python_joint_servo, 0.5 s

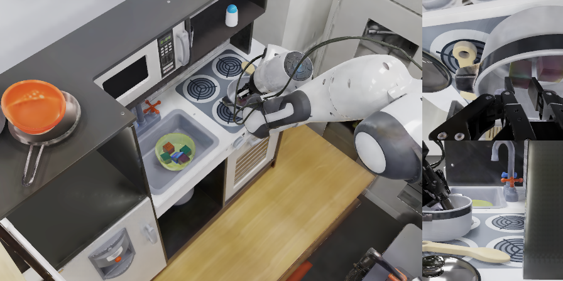R joints -14 48 -3 -98 9 180 -16, 761 -245 41, 54 -18 -82, 20 98 -9, 24. Camera 226 446 1031, 40 -40 -82, -71 -71 0
arm.servo_j([-0.244, 0.834, -0.056, -1.716, 0.158, 3.150, -0.275])
arm.gripper.move(0.024)

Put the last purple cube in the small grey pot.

arm.servo_j([-0.248, 0.835, -0.050, -1.722, 0.158, 3.189, -0.278])
arm.gripper.move(0.034)
